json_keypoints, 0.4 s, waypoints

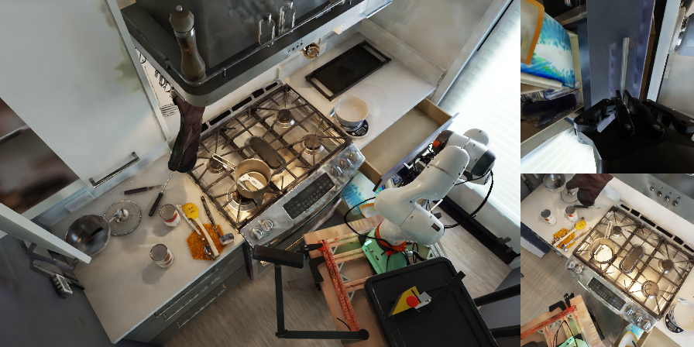R 415 -460 -73, 76 38 -53, 48 23 85, 13. Camera -321 627 1531, 47 -11 -88, -24 -97 0
{"arm": {"points": [323.9, -504.9, -8.7, 407.0, -463.4, -86.4, 422.7, -455.8, -58.7]}}

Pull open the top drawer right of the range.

{"arm": {"points": [255.2, -539.6, -7.1, 338.5, -499.7, -84.3, 349.0, -494.8, -67.8]}}
